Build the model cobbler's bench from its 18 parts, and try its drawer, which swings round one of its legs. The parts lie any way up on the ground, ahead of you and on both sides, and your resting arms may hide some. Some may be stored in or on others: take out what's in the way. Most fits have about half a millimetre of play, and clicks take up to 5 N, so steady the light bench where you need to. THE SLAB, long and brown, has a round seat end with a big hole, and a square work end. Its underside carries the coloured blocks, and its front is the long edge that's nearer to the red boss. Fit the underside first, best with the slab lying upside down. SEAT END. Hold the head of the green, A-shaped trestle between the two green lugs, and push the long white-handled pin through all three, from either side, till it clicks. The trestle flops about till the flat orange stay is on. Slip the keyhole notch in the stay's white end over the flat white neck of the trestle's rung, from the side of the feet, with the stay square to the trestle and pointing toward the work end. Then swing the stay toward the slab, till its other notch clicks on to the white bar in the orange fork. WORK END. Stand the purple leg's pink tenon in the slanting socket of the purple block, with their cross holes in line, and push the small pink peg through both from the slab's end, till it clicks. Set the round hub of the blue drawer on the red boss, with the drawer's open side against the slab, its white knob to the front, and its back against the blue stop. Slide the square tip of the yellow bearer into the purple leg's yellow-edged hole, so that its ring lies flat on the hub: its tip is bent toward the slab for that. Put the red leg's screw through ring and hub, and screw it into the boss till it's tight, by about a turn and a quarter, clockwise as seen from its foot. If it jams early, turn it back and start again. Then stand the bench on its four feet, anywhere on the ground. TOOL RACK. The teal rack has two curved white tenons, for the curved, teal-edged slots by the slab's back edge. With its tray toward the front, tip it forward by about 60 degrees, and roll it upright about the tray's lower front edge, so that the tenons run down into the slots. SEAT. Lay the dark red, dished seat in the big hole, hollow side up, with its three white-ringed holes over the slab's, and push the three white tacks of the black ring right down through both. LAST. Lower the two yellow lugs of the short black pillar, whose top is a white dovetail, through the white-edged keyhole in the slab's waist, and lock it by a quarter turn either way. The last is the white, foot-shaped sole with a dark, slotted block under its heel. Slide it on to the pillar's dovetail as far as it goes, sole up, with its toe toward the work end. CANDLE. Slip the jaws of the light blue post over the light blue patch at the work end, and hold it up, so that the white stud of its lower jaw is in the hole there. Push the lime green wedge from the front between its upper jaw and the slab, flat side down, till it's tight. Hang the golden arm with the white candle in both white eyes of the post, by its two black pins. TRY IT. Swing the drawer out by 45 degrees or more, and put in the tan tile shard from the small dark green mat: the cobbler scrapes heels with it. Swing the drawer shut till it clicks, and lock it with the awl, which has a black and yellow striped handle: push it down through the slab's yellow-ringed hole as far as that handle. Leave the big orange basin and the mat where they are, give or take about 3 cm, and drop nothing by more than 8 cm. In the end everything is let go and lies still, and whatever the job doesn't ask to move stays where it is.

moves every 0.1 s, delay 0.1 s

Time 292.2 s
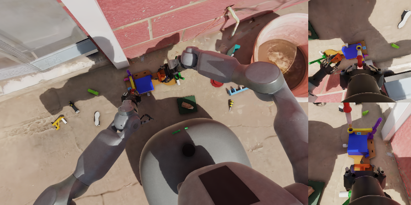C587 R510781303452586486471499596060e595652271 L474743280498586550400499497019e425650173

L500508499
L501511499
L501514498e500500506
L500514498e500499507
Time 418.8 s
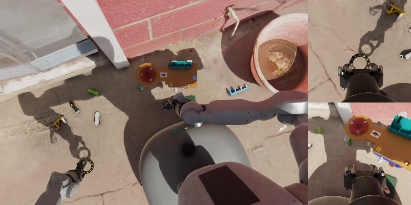C587 R519765267471592525585512552066e627670250 L405770175500600500525500597083e414609144

hold
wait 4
L508497512
L516494524500501500490
L523493534501502499490
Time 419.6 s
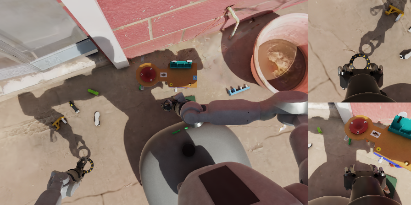C587 R519765267471592525585512552066e627670250 L406769177499600499525501597083e413609144

L518496524
L518496523501502500490
L519495525
L526494534501502499490
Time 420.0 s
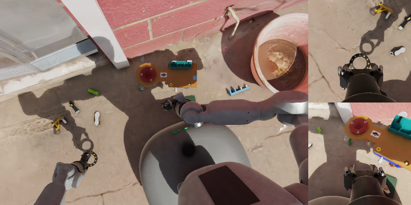C587 R519765267471592525585512552066e627670250 L413766187498600499527501596083e413610145

L518496523
L517496522500502499490
L519495524
L525493535501502499490
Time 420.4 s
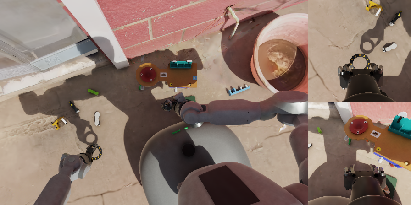C587 R519765267471592525585512552066e627670250 L421764199499600499530501595083e413613148

L517495522
L517496522501501499490
L519495525500502500490
L525493534
